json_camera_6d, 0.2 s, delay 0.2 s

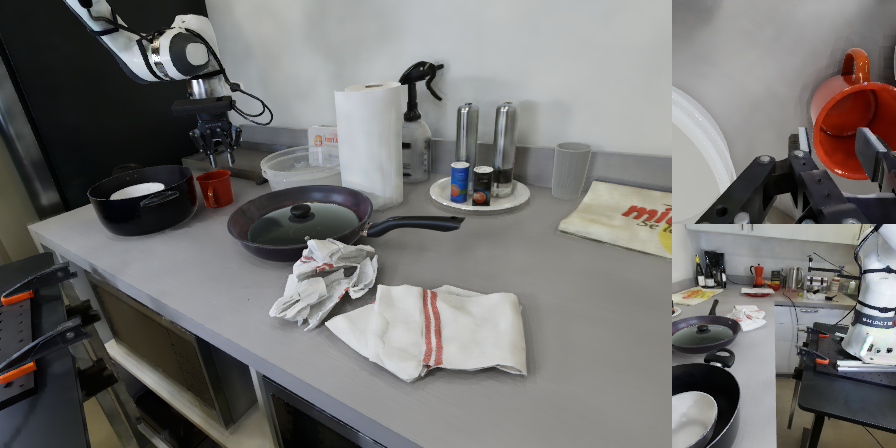R -298 -162 1039, 9 90 43, -100 8 4, 39. Camera 398, -9 -89 -44
{"arm": {"position": [-0.298, -0.162, 1.039], "rotation": [-0.001, 0.427, -0.904, -0.996, 0.079, 0.039], "gripper": 0.039}}

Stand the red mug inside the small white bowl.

{"arm": {"position": [-0.289, -0.133, 1.061], "rotation": [-0.002, 0.440, -0.898, -0.995, 0.086, 0.044], "gripper": 0.039}}
